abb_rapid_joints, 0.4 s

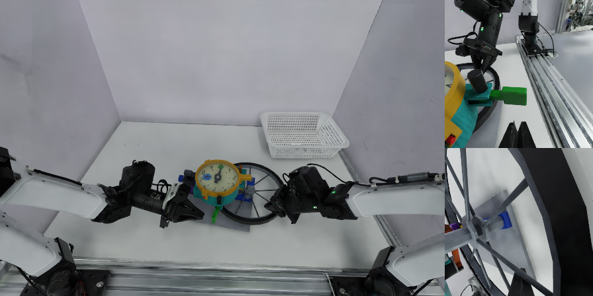R joints 44 80 30 3 -8 82, 228 -147 66, 39 56 -73, -41 -60 -68, 0. L joints -47 82 24 36 49 21, 137 68 149, -14 -96 -26, -98 17 -7, 0. Camera -174 11 666, 75 0 -66, 2 -100 2
T_ROB_R: MoveAbsJ [44.2,79.8,29.6,2.7,-7.6,81.6], vmax, fine, tool0;
T_ROB_R: g_MoveTo 0.0;
T_ROB_L: MoveAbsJ [-46.9,82.4,24.4,36.1,49.3,21.3], vmax, fine, tool0;
T_ROB_L: g_MoveTo 0.0;

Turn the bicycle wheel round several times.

T_ROB_R: MoveAbsJ [31.2,84.4,34.0,-0.7,-17.6,69.0], vmax, fine, tool0;
